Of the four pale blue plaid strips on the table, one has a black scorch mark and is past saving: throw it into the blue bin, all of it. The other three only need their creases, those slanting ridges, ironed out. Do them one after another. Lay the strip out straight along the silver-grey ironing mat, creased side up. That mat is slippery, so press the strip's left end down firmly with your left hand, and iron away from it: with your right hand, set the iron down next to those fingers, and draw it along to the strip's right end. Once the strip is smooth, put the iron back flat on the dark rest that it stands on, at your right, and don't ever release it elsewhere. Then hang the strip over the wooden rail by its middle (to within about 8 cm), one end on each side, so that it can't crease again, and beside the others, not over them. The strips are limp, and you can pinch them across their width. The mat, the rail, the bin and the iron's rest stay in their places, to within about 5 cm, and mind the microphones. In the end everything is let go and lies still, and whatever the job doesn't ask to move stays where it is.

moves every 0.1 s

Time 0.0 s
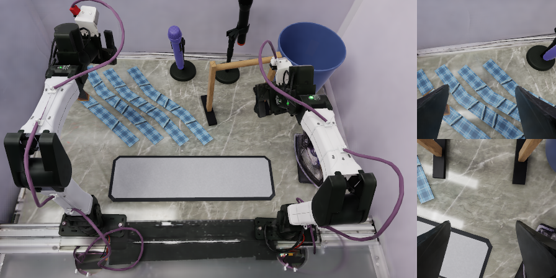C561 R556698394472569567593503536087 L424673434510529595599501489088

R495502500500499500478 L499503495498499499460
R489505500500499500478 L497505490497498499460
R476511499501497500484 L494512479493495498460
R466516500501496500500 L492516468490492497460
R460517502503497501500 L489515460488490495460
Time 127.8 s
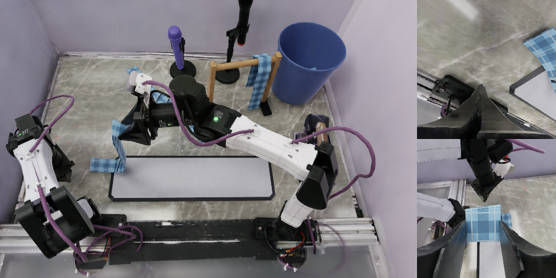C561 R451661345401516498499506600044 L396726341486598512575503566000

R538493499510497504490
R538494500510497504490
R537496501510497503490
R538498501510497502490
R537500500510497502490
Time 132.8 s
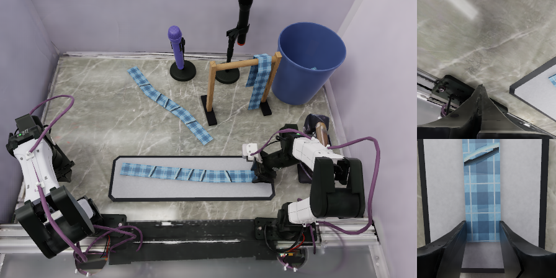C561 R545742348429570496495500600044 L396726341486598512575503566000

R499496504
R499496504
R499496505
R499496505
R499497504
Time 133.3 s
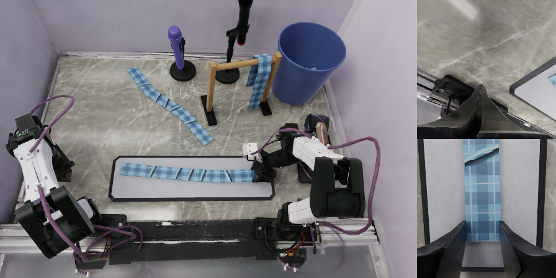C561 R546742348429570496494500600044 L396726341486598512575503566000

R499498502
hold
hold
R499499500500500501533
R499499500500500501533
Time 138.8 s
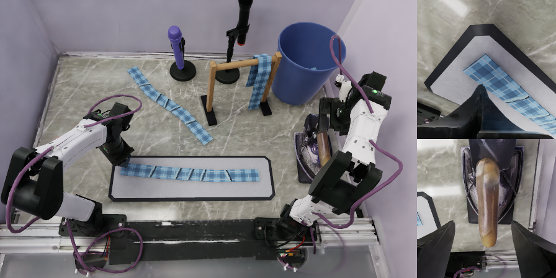C561 R606705374499591541600501499075 L435737358485598511574504567000

R502500502
hold
hold
R498501499
R498501499
R498501499
R498501499
R498501499
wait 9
R499506501 L499504501
R499511503500499501500 L499507501
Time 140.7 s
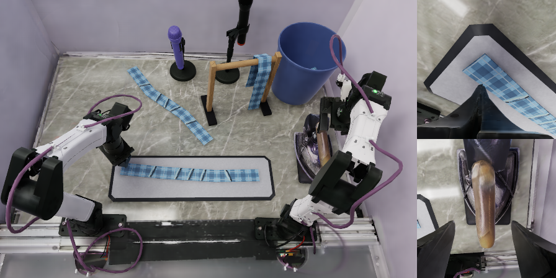C561 R607705374501591541600499498076 L435737358486598512574503567000

R500523505 L498515502
R500534506 L497522500
R501531506 L496522497
R502528507 L495523493496500502500
R503522508 L496519494497500502500
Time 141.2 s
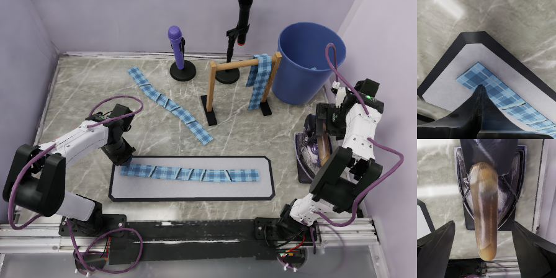C561 R607714374500592539600501498076 L436740360487598514574500567000

R502522507 L496518494497500502500
R501521505 L494518493496499502500
R502516505 L494516492496499502500
R501514505 L494514492496499502500
R501513504 L494512491496500502500
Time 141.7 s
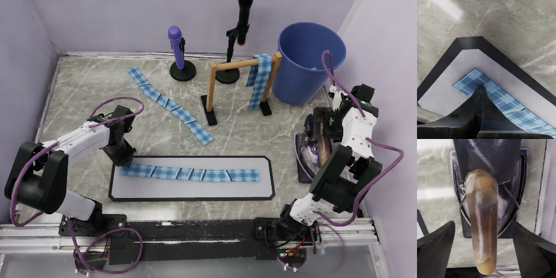C561 R607719375500591540600500498076 L436742361487598515574500567000

R500514503 L494511491496500502500
R500515502 L493511490496500502500
R500515502 L493511489495500502500
R500513502 L494509490496500502500
R500510502 L496506493497500502500
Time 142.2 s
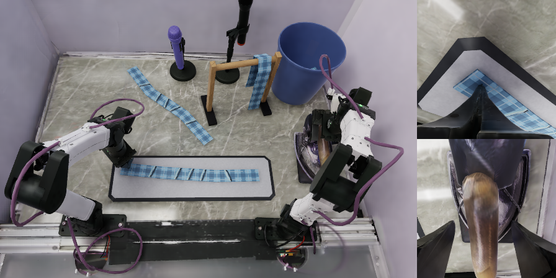C561 R607723375501591541600500498076 L436743360487598514575500566000

R500508502 L496506494497500502500
R500506502 L496506494497500502500
R499506501 L496506494497500502500
R499506500 L496506493497500502500
R499506500 L496506494497500502500
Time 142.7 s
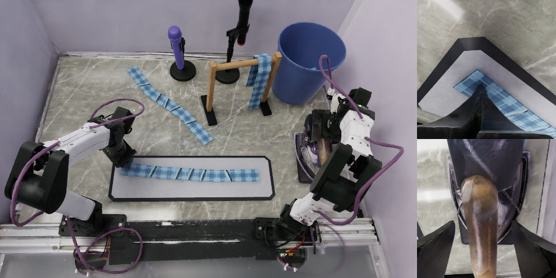C561 R608723376501591541600500498076 L436743360487598514575500566000

R499505500 L496506494497500502500
R499504500 L496506493497500502500
L496506493497500502500
L496506494497500502500
L496506494497500502500
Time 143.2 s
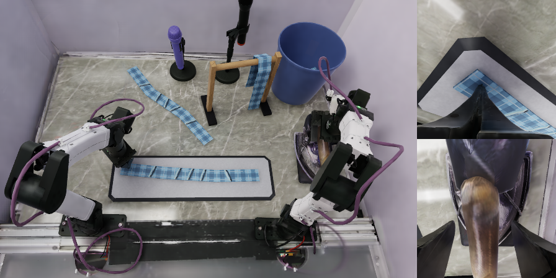C561 R607725376500591541600500498076 L436743360487598514575500566000

R500499500500499500460 L496506494497500502500
R500499500500499500460 L496506493497500502500
R500499500500499500460 L496506493497500502500
R500499500500499500462 L496506494497500502500
R500499500500499500464 L496506493497500502500
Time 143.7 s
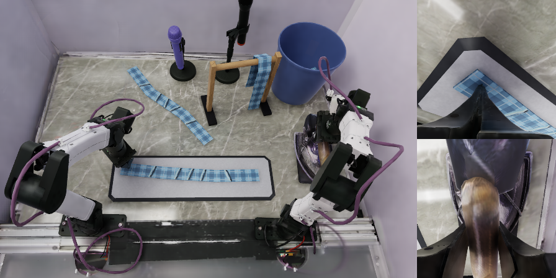C561 R607725376500591541600500498037 L436743360487598514575500566000

R500499500500499500464 L496506493497500502500
R500499500500499500464 L496506493497500502500
L496506494497500502500
L496506494497500502500
L496506493497500502500
L496506494497500502500
L496506493497500502500
L496506494497500502500
L496506494497500502500
L496506493497500502500
R498494500 L496506493497500502500
R497489500 L496506493497499502500
R493477500 L496506494497499502500
R490466499 L496506493497500502500
R488458500 L496506494497500502500
R488451502503502499490 L496506493497500502500
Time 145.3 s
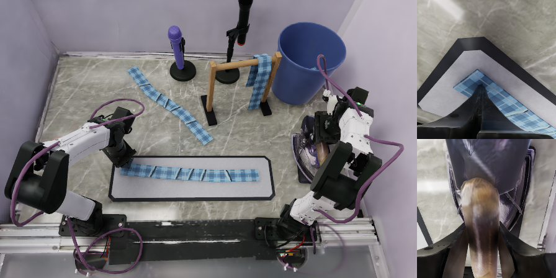C561 R604724373496594534600504502037 L436743360487598514575500566000

R495454507506503498490 L496506493497499502500
R503456514510505496490 L496506493497499502500
R509459520513506494490 L496506493497499502500
R511460524515506493490 L496506493497500502500
R511461524516506493490 L496506493497500502500
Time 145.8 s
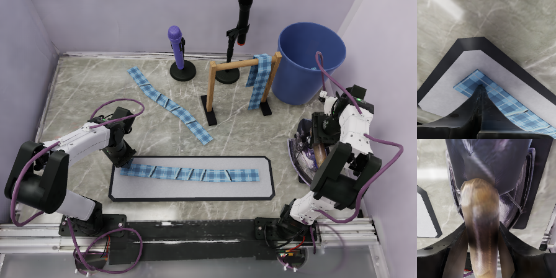C561 R601721370492596528600507504037 L436743360487598514575500566000

R511462524515506493490 L496506493497499502500
R510465522514505493490 L496506493497499502500
R509469518513504493490 L496506493497499502500
R507476513511502494490 L496506494497500502500
R505484508508501496490 L496506493497500502500
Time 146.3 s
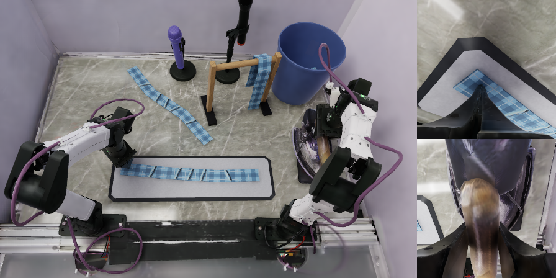C561 R603714374498593538600503499037 L436743360487598514575500566000

R504492505504500497490 L496506493497499502500
R504499505 L496506494497499502500
R504502504 L496506493497499502500
R503502504 L496506493497500502500
R502502505 L496506493497499502500
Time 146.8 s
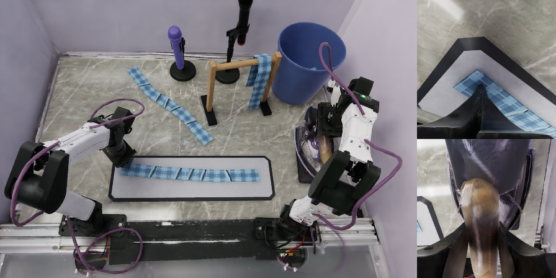C561 R603712374500592539600501499037 L436743360487598514575500566000

R502502505 L496506494497499502500
R487501502501497500490 L496506493497499502500
R472501498501494500490 L496506494497500502500
R466501496500493500490 L496506493497500502500
R457502490500492501490 L496506493497500502500
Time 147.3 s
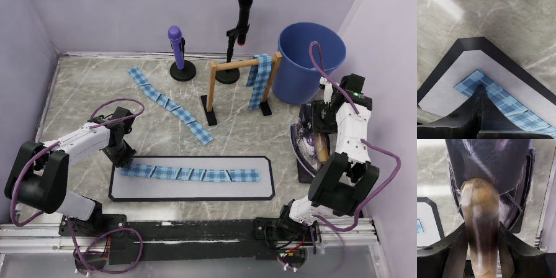C561 R597711377499591541600498506037 L436743360487598514575500566000

R454504484499493502490 L496506493497499502500
R453508480498494501490 L496506494497499502500
R452510479497494501490 L496506494497499502500
R453511479496494501490 L496506493497499502500
R456511480496495500490 L496506493497500502500
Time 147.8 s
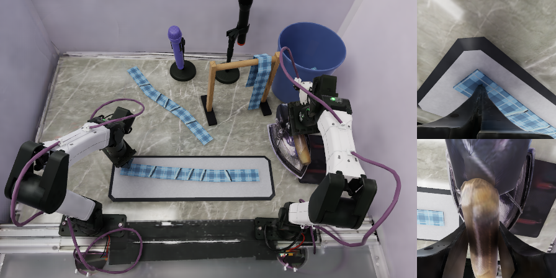C561 R578709375492590543598499520037 L436743360487598514575500566000

R458511480496496500490 L496506494497499502500
R459511480496496499490 L496506493497499502500
R461511480496496499490 L496506494497500502500
R461512480496496498490 L496506493497500502500
R462512481496497498490 L496506494497499502500
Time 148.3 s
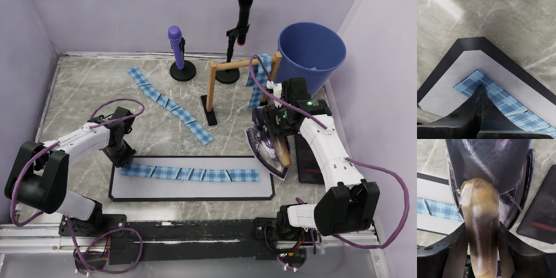C561 R558708371486590542595499533037 L436743360487598514575500566000

R463512481496497497490 L496506493497499502500
R464512482496497497490 L496506493497500502500
R465512484496497496490 L496506493497500502500
R466511486497498496490 L496506494497499502500
R466510489497498495490 L496506494497499502500
